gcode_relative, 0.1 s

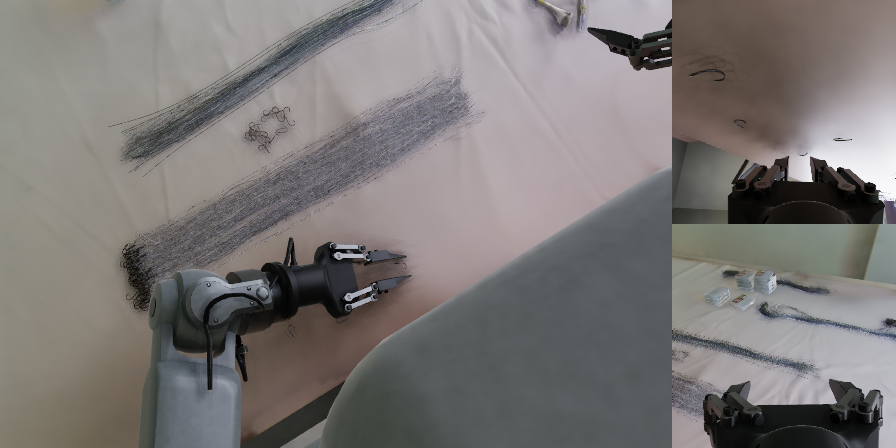R 299 -454 226, 76 29 -58, 37 -93 1, 89. L 185 -124 11, -26 -83 -48, 95 -30 0, 26. Camera 116 17 1091, 15 -9 -98, -52 -85 0

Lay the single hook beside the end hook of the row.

T2 G91 G1 X-0.4 Y0.3 Z8.7 A0.0 B0.0 C0.0 S26.4
